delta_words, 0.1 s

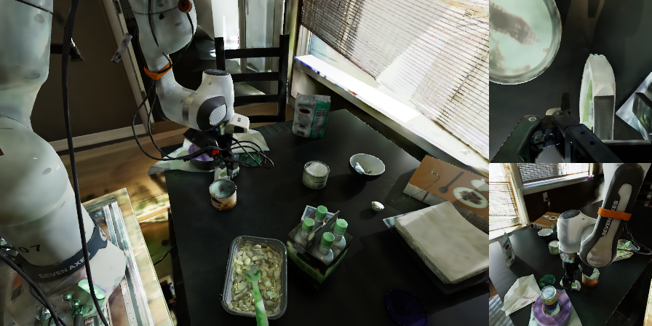R -81 591 667, -1 100 0, -68 -1 73, 65. Camera 641, -1 65 76, 100 1 0

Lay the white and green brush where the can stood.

R right 7 down 17 away 5 ccw 1 tipright 1 open 1
